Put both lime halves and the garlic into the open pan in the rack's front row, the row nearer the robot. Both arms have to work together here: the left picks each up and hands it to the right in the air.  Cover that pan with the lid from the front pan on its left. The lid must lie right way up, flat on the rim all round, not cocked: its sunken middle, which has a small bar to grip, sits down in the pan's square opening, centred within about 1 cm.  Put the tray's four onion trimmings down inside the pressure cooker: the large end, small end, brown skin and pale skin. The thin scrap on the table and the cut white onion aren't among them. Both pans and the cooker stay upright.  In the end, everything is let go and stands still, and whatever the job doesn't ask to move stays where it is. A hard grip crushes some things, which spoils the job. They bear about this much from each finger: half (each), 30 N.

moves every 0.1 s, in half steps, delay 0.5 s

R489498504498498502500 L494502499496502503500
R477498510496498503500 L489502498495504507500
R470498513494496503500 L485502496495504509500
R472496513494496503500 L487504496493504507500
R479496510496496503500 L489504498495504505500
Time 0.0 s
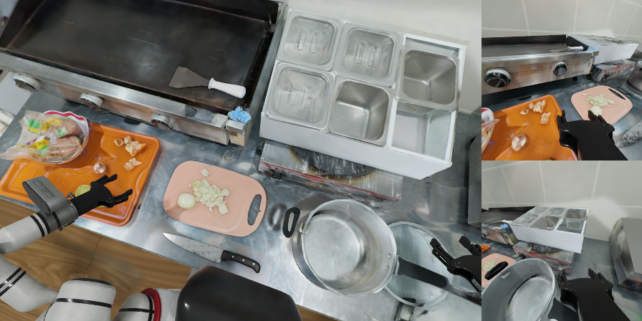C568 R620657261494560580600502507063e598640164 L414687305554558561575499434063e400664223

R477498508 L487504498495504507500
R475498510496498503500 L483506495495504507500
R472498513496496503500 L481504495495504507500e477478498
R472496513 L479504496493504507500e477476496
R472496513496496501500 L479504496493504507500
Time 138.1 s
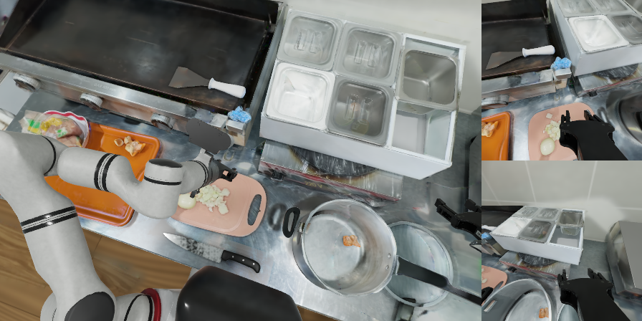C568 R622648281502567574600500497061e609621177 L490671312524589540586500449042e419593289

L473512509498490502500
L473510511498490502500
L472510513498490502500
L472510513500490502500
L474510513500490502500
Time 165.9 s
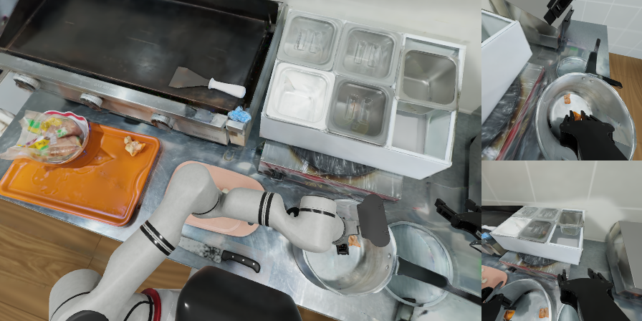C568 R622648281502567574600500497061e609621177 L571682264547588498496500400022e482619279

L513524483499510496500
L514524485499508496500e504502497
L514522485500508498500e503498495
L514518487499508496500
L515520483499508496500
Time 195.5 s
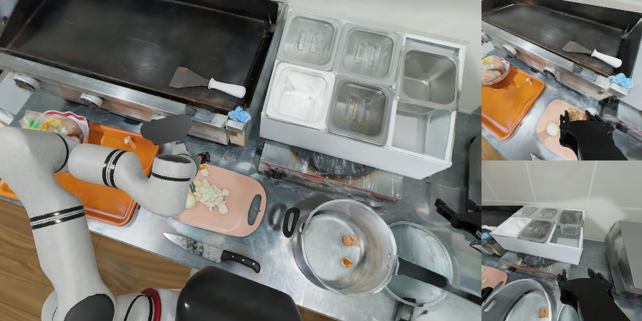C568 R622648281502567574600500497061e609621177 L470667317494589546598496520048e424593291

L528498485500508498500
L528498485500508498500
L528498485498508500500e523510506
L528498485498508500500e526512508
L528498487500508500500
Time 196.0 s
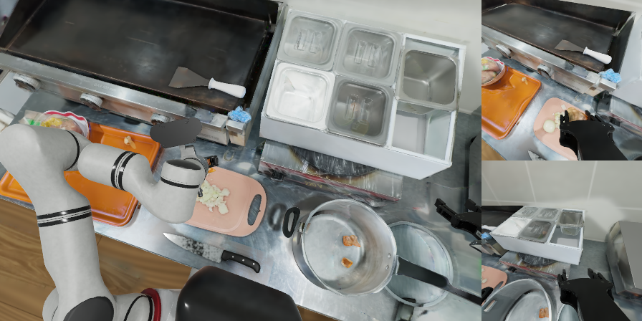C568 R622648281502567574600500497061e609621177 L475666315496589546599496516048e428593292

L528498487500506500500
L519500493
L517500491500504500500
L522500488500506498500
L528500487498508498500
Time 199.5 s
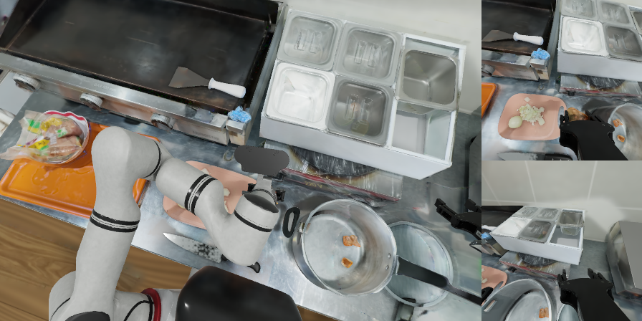C568 R622648281502567574600500497061e609621177 L518664294517591539597492477048e460595290

L528504487500510498500
L528506487500508498500
L519504493
L519504491500506500500
L523504490500510500500
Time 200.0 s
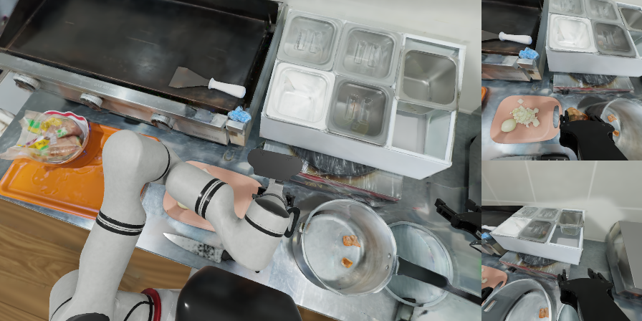C568 R622648281502567574600500497061e609621177 L525664292520591537595491470048e464596288

L528506485500510498500
L528506487500510498500
L528506487500510500500
L526506487500508500500
L528506485500510498500e517516495
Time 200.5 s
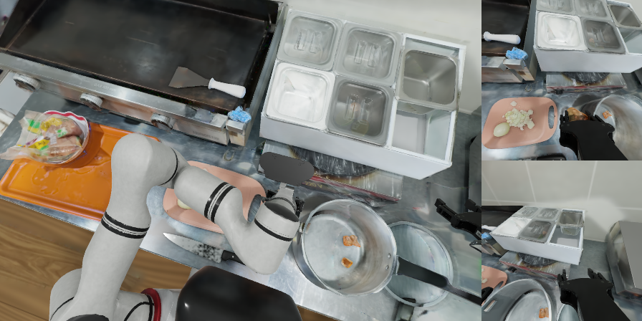C568 R622648281502567574600500497061e609621177 L531665289523591535593490464048e467597287

L528506487500510498500e515516495
L515504491
L517504491500506500500
L524504488500510500500
L528506485500512498500
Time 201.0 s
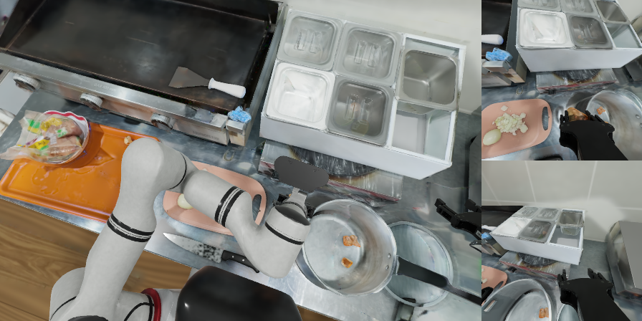C568 R622648281502567574600500497061e609621177 L538666286527590533589489456048e470598285

L528506487500512498500
L528506487500512498500
L528506487500510498500
L526508485500510498500
L517506491500508500500
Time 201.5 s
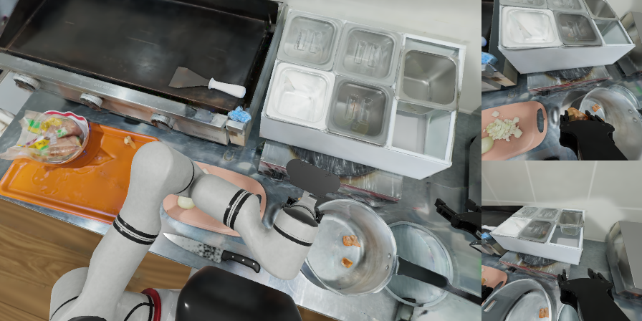C568 R622648281502567574600500497061e609621177 L543667283530590530586488449048e473600284

L517506491500508500500
L522508488500510498500
L528508483500514498500
L526508485502512498500
L526508485502512498500
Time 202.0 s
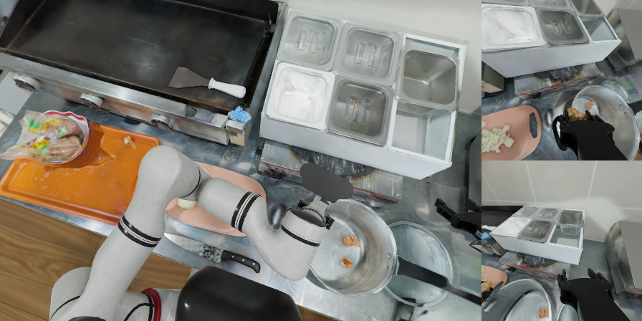C568 R622648281502567574600500497061e609621177 L550668280534590527580487442048e475601283

L526510485500514500500
L519508491500508500500
L518508489500508498500
L522510486502512498500
L524512488502514498500
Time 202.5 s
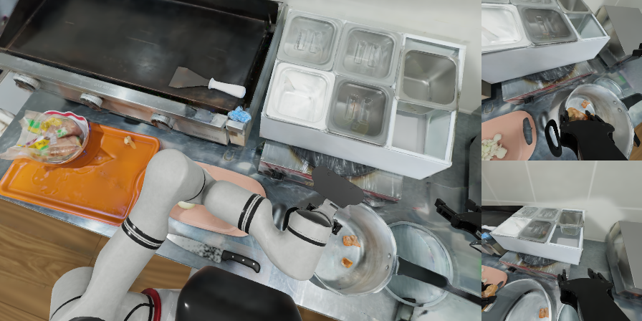C568 R622648281502567574600500497061e609621177 L555669277538589524574486434048e477602282

L524512486502514498500
L526512485500514498500
L520512488500512500500
L518512489500512498500
L522514484502514498500
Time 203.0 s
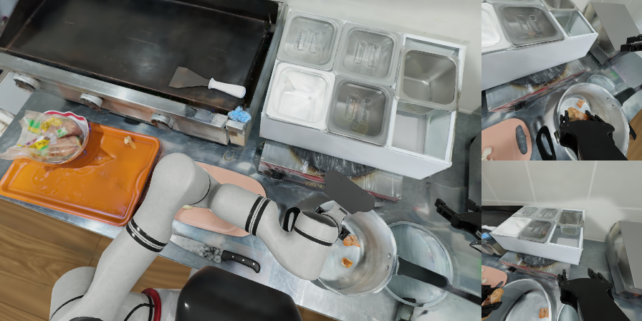C568 R622648281502567574600500497061e609621177 L561670274542589520566485426048e479604281

L522516484502514498500
L522516484502516498500
L524516486502516498500
L513512492500508500500
L512514490500508498500
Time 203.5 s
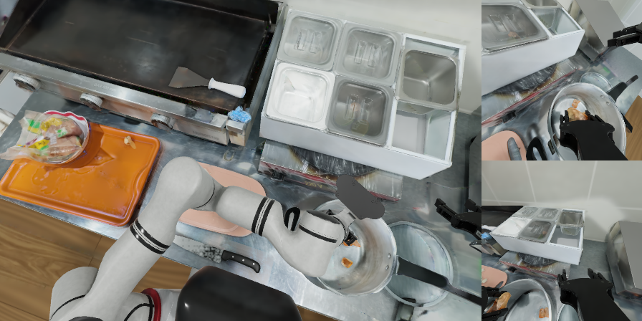C568 R622648281502567574600500497061e609621177 L567672271546588516556485419048e481607280

L516516487502514498500
L520522484504516497500
L520520486504514497500
L518520487502514498500
L516520487502514498500
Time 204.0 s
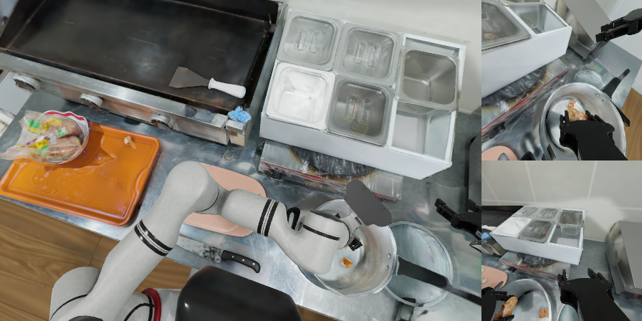C568 R622648281502567574600500497061e609621177 L572675268549587511546485412048e482609279

L516524485502514498500
L516526485504516497500
L516526487504514497500
L514524487502514498500
L514524485502514498500
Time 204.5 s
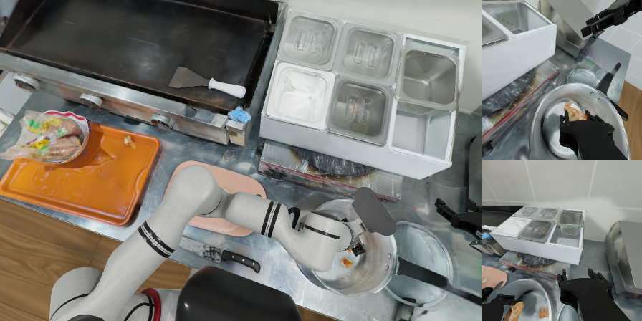C568 R622648281502567574600500497061e609621177 L577679265552585506533487407048e483613278

L512528486502514498500
L511530484504514497500
L510528486504514497500
L512528486504514497500
L508520490502508498500
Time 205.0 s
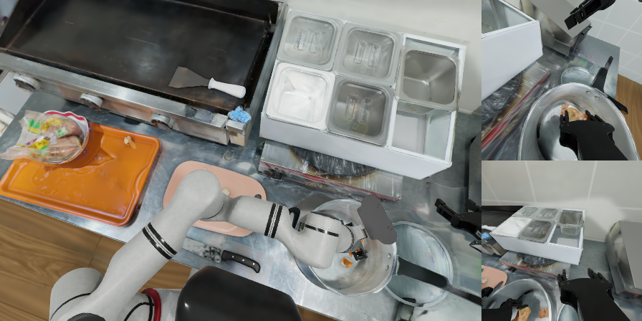C568 R622648281502567574600500497061e609621177 L581684262555583502520489403048e484617277

L506522489502508498500
L507526491502512498500e502504498
L506530489502514500500e503506495
L508526490504512497500
L510528486504512497500
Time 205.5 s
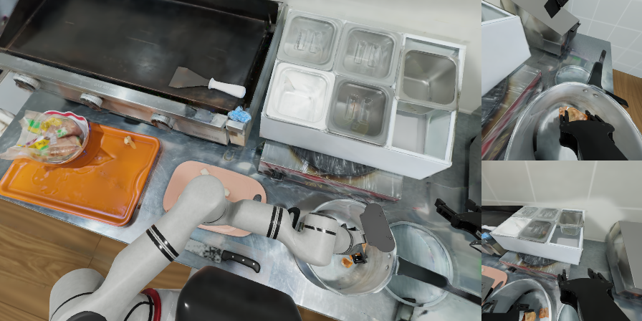C568 R622648281502567574600500497061e609621177 L584690259557582498507492401048e485621276

L506528489504512497500
L504528489502510498500
L503532491502508498500
L503532491500508498500e503506495
L501530492502508500500e503504495
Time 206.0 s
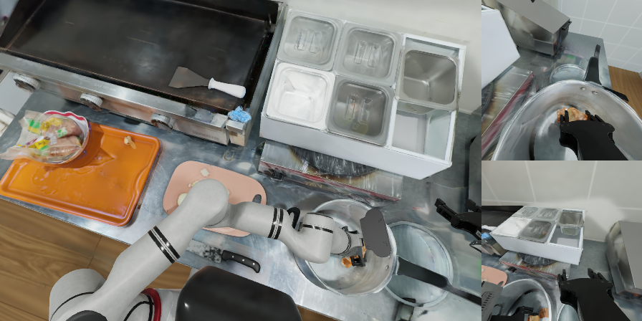C568 R622648281502567574600500497061e609621177 L586696257559581494496495400048e485624275

L503524495502508500500
L503524491502508498500
L501522492500504498500
L501520494502506500500
L501518496502506500500
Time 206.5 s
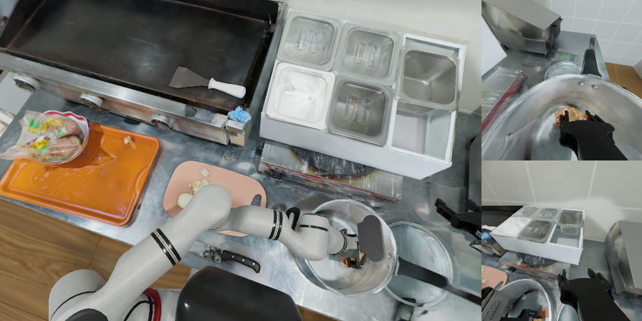C568 R622648281502567574600500497061e609621177 L587703255560580490487498401048e486628273

L501516492e504496497
L501516492e504494497
L502510500
L500510500
L497514494
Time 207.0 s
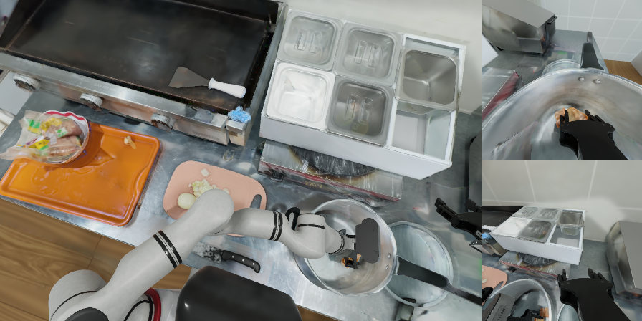C568 R622648281502567574600500497061e609621177 L588707255560579489481501402048e486630272

L497514496
L500514498
L499514496
L499512494e504494497
L499512496e504492497
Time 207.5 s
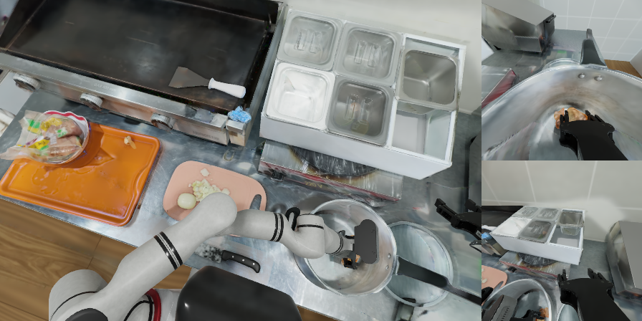C568 R622648281502567574600500497061e609621177 L588710254560579488481500402048e487630271

L500510500
L500510500
L499512496
L499510496
L499504496
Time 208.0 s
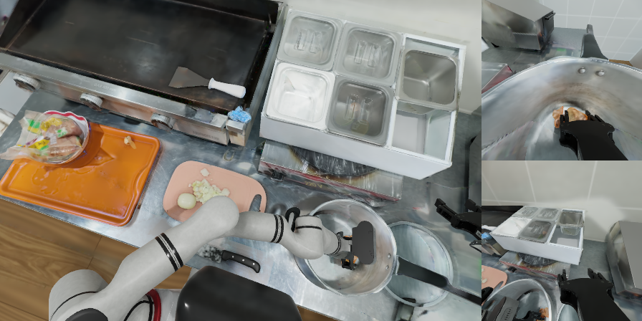C568 R622648281502567574600500497061e609621177 L588713254560579488480500402048e487631270

L497504496
L497502496
L499502496
hold
hold
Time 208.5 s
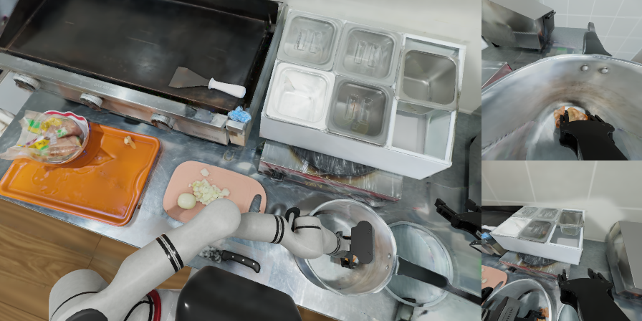C568 R622648281502567574600500497061e609621177 L588715254560579488480501402048e488632269

hold
hold
L500500498500502500515
L500500498500502500515
L498500500498500500510
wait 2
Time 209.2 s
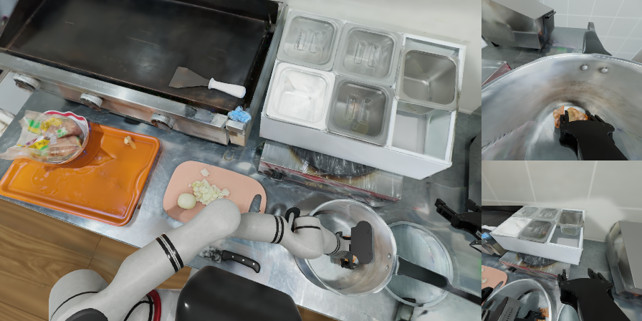C568 R622648281502567574600500497061e609621177 L588715254560579488481500402048e488632269

hold
hold
L500472502
L500444502
L488414510501490504500
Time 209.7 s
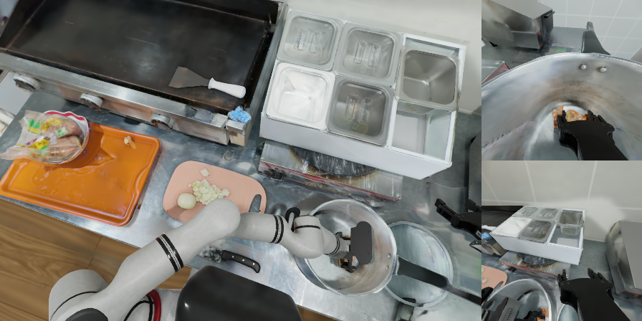C568 R622648281502567574600500497061e609621177 L588715254560579487480500402061e488632269

L470398515497478509500
L450398525500476510500
L436408529500474512500
L425418535500474512500
L421420536500474512500
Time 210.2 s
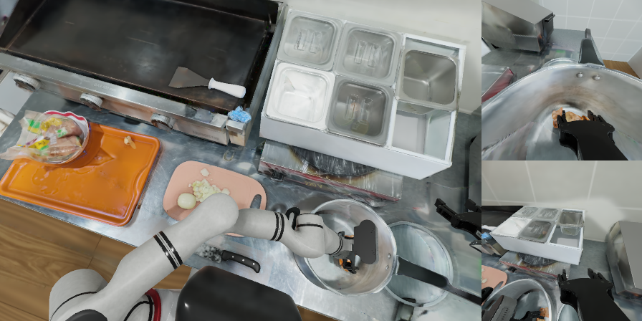C568 R622648281502567574600500497061e609621177 L587708253559579487482497402061e487626272

L415426537498474513500
L415430535498474511500e445448524
L440456529499482506500e459474519
L465478522503490504500
L474488515500494502500
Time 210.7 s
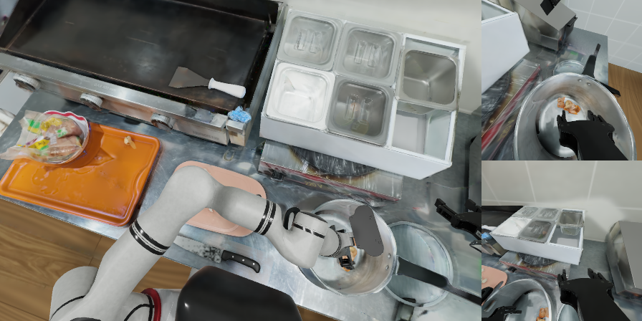C568 R622648281502567574600500497061e609621177 L572685258552585497507492401061e480604280

L476486512500494502500
L476488512500492502500
L475488510500494502500
L475486510500494502500
L478488512498494502500
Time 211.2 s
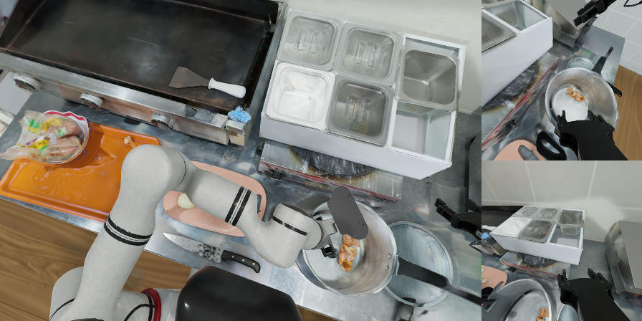C568 R622648281502567574600500497061e609621177 L556673265546589504524492403061e470593284

L478490512498494502500
L474494515500494502500
L474494515500494502500
L474494515500494502500
L474492515500494502500
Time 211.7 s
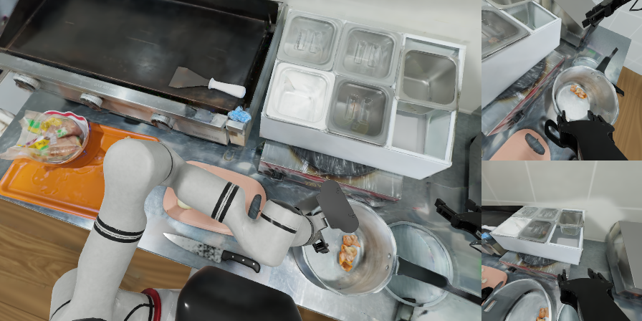C568 R622648281502567574600500497061e609621177 L550670267544590507530493405061e466590285

L474494515500494502500e483504509
L474494515500494502500e483504509
L474496515500494502500
L476496514500494502500
L474498515500494502500
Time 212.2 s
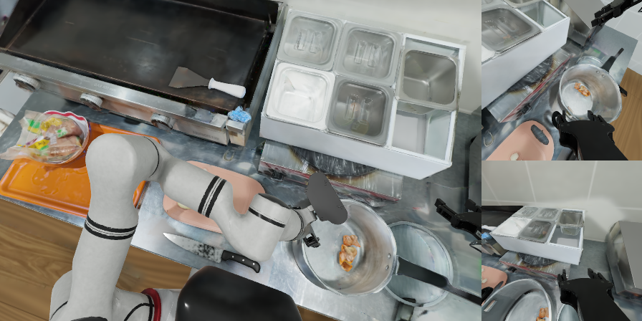C568 R622648281502567574600500497061e609621177 L543669271542591509535493407061e461588286

L474498515500494502500
L474498515502494502500
L474500515502494502500
L474500517500494502500
L473500519500494502500
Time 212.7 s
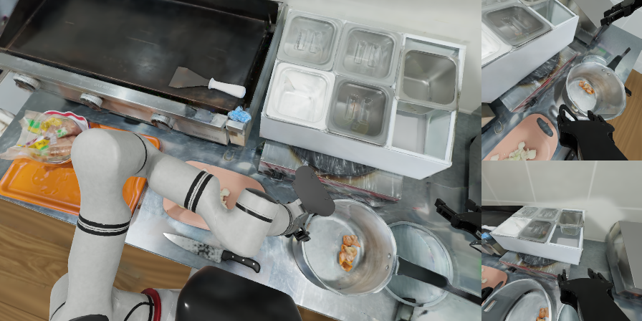C568 R622648281502567574600500497061e609621177 L537668274539591511540494409061e456587288

L474500517500494502500
L474500515500494502500e485508507
L474502515500494502500e485508507
L474504517502494502500
L474502517502494502500
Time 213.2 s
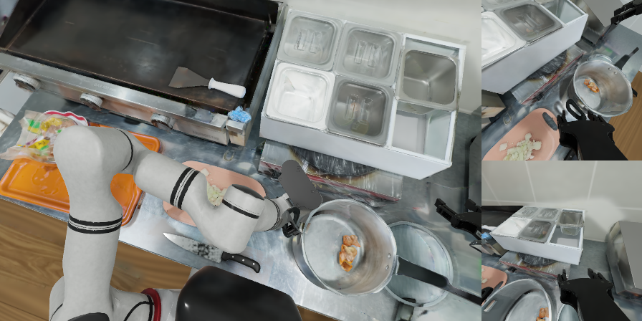C568 R622648281502567574600500497061e609621177 L531667278537592514545495411061e452586288

L473504519503494504500
L473504519501494504500
L472504515500494502500
L474504515500494502500
L476504514500494502500
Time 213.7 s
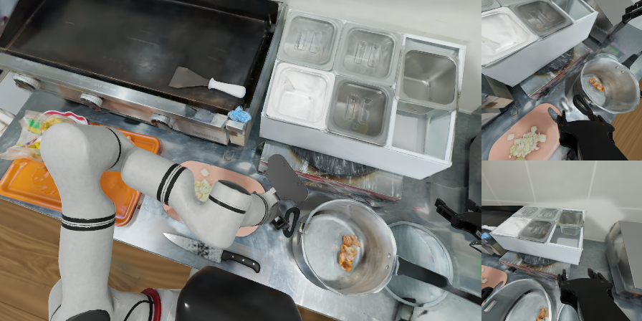C568 R622648281502567574600500497061e609621177 L524668281535592516550496413061e447587290

L474506515500494502500
L470506515500494502500
L472506515500492502500
L474506515500492502500e485510505
L472506515503494504500e485512505
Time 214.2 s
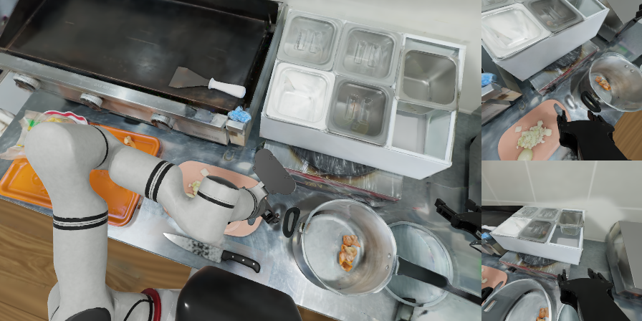C568 R622648281502567574600500497061e609621177 L518669285532593518554498416061e442586290

L472506517503494504500
L476504514
L476504516500494502500
L474504515500492502500
L472506515500492502500
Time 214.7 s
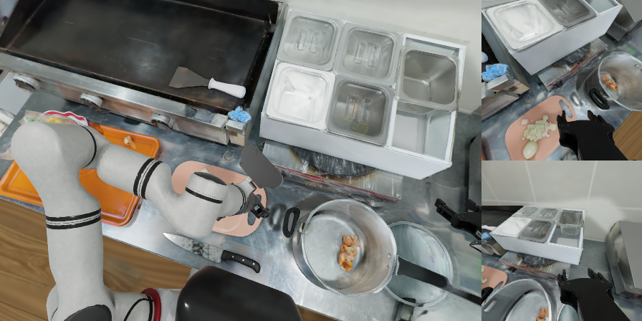C568 R622648281502567574600500497061e609621177 L511670288529593521559499420061e437587290

L472506515500494502500
L472506515500494502500
L474506513500494502500
L474508513500494502500
L474506515500494502500
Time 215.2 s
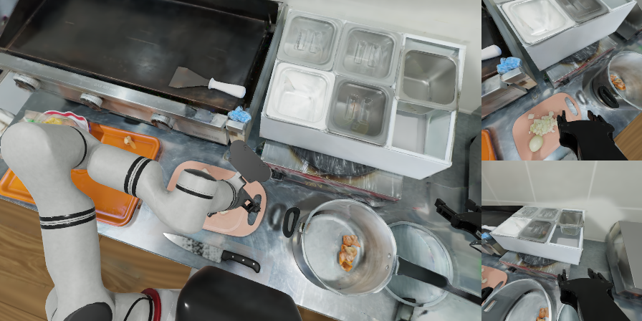C568 R622648281502567574600500497061e609621177 L505671292526594523564501423061e433587290

L474506515500494502500
L474506515500494502500e484510501
L472506515501492504500e484512501
L472506515501492504500
L474506513500494502500
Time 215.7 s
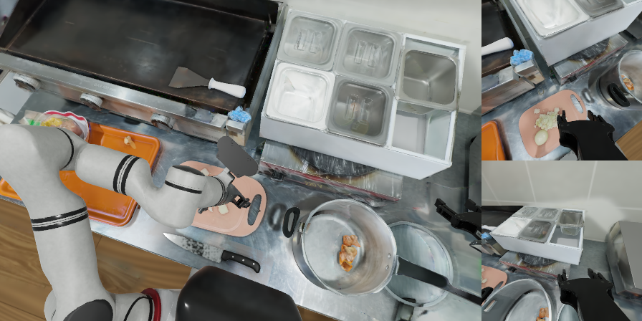C568 R622648281502567574600500497061e609621177 L499673295524594524567502426061e429587290

L474506515502494502500
L474506515502494502500
L476506512500494502500
L474506515500494502494
L474506515500494502494
